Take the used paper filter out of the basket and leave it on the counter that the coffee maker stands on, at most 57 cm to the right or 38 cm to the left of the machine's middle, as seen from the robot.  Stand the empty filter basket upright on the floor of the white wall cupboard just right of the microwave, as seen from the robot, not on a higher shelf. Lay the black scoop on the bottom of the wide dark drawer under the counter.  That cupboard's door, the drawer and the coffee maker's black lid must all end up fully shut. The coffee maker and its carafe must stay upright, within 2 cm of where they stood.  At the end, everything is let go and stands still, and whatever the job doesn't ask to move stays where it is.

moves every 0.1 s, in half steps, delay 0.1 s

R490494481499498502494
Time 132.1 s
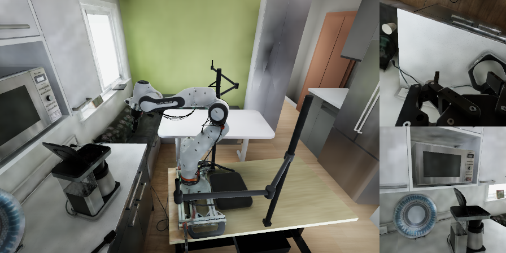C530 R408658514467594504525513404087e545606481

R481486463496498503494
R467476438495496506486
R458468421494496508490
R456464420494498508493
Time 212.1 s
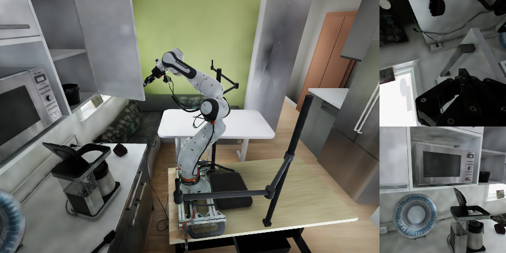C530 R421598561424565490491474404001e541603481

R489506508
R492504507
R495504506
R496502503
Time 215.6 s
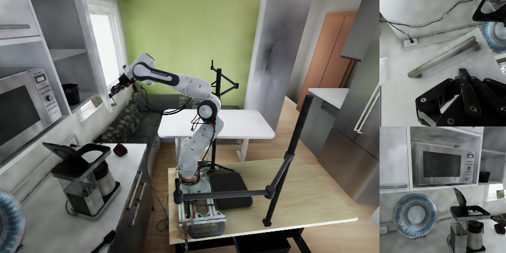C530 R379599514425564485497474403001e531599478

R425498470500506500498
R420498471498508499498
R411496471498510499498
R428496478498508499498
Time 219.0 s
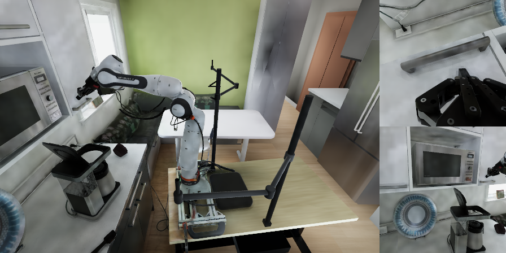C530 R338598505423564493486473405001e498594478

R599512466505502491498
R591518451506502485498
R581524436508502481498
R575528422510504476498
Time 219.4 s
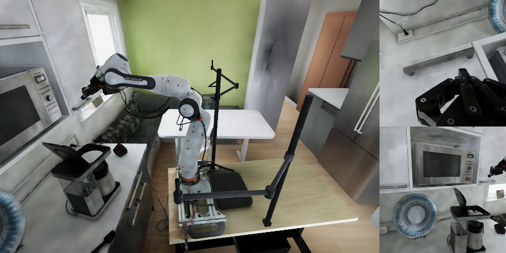C530 R348596500425565494486474404001e507594477

R563526436508504480498
R562524438509504478498
R566524440509506478498
R569522433511506474498
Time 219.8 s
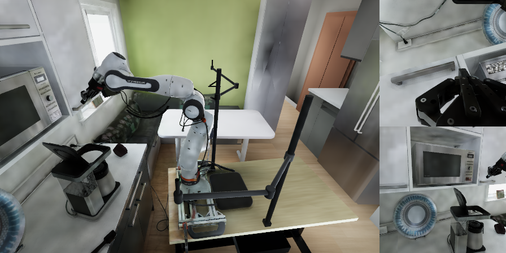C530 R354598487430571495485478404001e511594475

R560516446511506479498
R560512446513506480498
R558510445513508480498
R562512438512508477498
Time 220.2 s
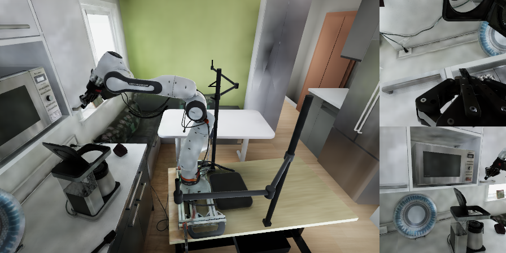C530 R360600476437577497483482403001e513594473

R553508451512508481498
R554508449512508481498
R555508447513508480498
R559508439514508478498
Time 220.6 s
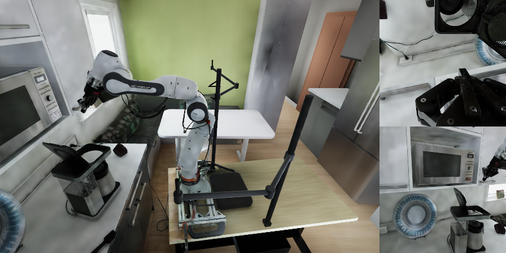C530 R366601465443582499482486403001e514594471

R550506452513508480498
R547504450513508480498
R544506446513508480498
R545506436514508478498
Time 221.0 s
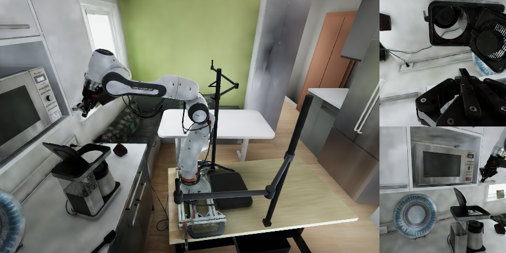C530 R372602454451587502480491402001e513594469

R538506450514508482498
R537504447514506482498
R539504444514506482498
R543506435513508480498
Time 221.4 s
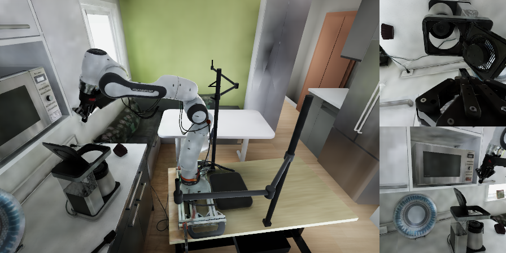C530 R378603443458591506479496402001e510594468

R536504449511508483498
R531508446513506489514
R527514444513506493511
R528520434514506496508
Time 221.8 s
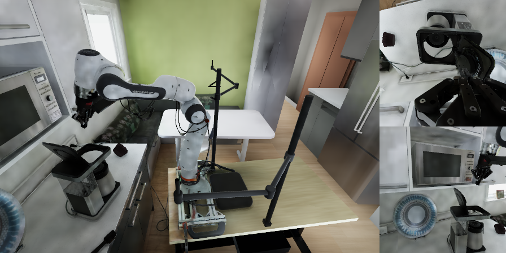C530 R382605432464593508479501402009e506594467

R528516447511506497500
R517526450511504506526
R507536452509502516527
R499546450509500525523
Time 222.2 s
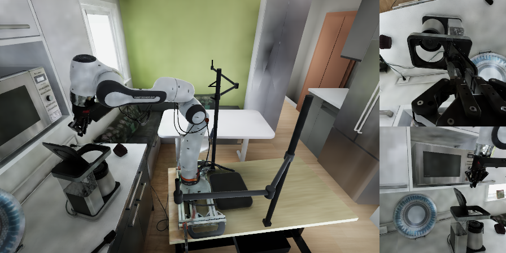C530 R384607420464593509480502402020e505594465

R502540470511502522514
R505542482509502525530
R502538492510502528525
R500538496509502530522
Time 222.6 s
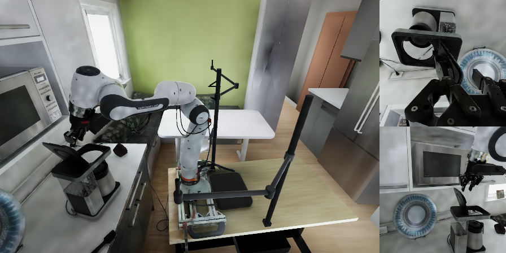C530 R382613411455589508483500402047e509594465

R503538499508502527513
R507532504508504523500
R507526508508504520513
R508522511509504518514
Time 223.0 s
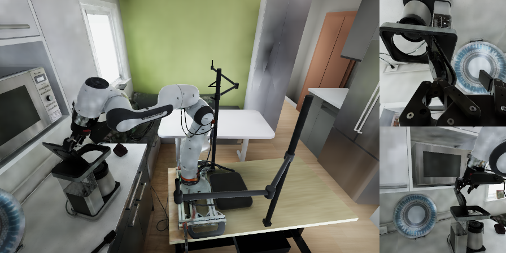C530 R380617407446584507484498401066e514595465

R507520508509504516511
R507520508508504515500
R506520505508502515500
R505518507508502515500
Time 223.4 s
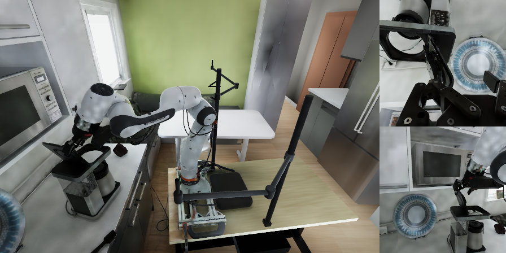C530 R380619406441581507485497401079e517595465

R507514513507504513500
R509510516509504509500
R511506517508506506500
R511504517508506506500
